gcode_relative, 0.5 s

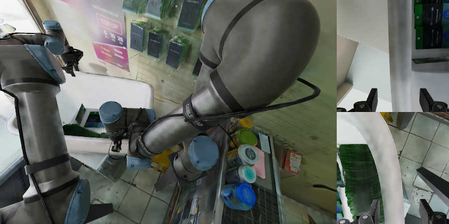R 226 -10 -14, 0 0 -100, -92 39 0, 56. L 858 196 -15, 0 0 -100, -92 39 0, 58. Camera -59 -40 663, 49 -36 -80, -37 -91 19

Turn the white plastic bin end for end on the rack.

T1 G91 G1 X3.3 Y-4.9 Z27.0 A-0.4 B0.1 C0.1 S87.6
T2 G91 G1 X0.2 Y-0.4 Z15.9 A0.1 B0.1 C0.1 S87.6
